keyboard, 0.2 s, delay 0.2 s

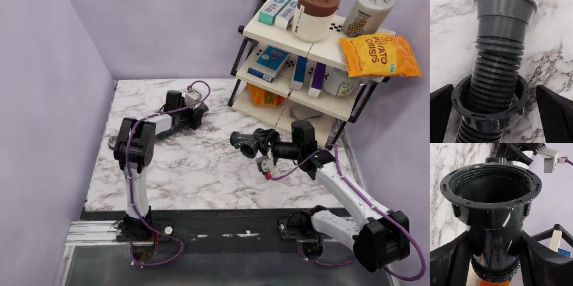R 151 748 437, -82 44 35, -30 -87 40, 48. L -107 911 661, 48 62 62, 79 0 -62, 85. Camera 940, 0 87 50, 100 0 0

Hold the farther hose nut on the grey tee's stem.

R> x44 L> x41
